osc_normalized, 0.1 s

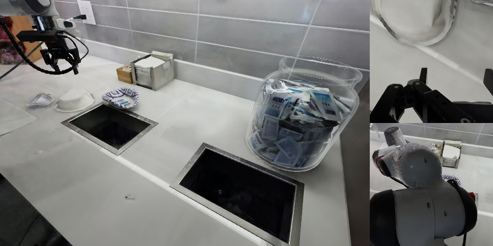R 566 277 81, -3 -8 -100, -54 84 -5, 76. Camera 233 -568 395, 66 45 -60, 57 -82 2

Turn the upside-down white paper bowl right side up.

[-0.004, -0.028, -0.006, 0.009, 0.008, 0.104, -0.71]
